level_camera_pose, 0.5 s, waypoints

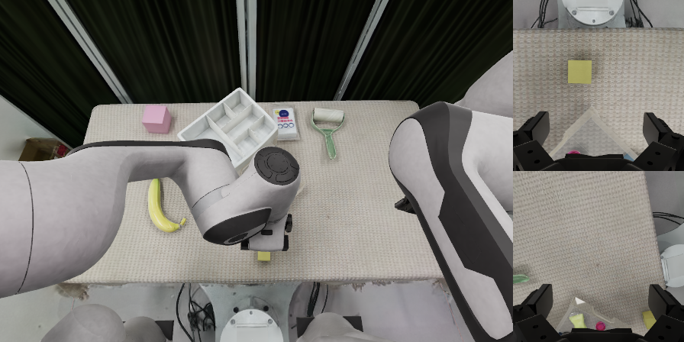R 293 518 187, -1 100 -4, -25 -4 -97, 85. L 6 691 125, -8 99 -12, -100 -8 2, 85. Camera 837, 0 92 39, 100 0 0
R573630297499600496475496403085 L502673281492599488400492502085

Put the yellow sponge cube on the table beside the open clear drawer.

L499674279489599487401489502085
